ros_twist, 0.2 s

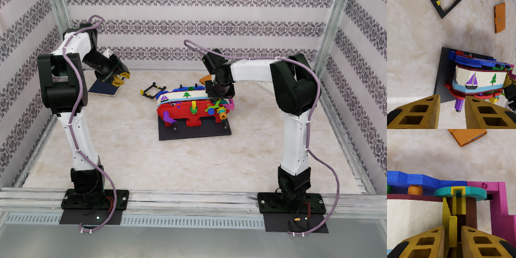R 400 -82 117, 60 6 -80, 15 -99 4, 14. L 379 255 198, 35 -52 -78, 28 -73 62, 20. Camera -534 -14 820, 73 2 -69, 2 -100 0

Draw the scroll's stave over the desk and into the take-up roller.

right_twist: {linear: {x: -0.055, y: -0.010, z: 0.028}, angular: {x: -0.04, y: 0.08, z: -0.01}}
right_gripper: {position: 0.012}
left_twist: {linear: {x: 0.000, y: 0.000, z: 0.000}, angular: {x: 0.00, y: 0.00, z: 0.00}}
left_gripper: {position: 0.020}
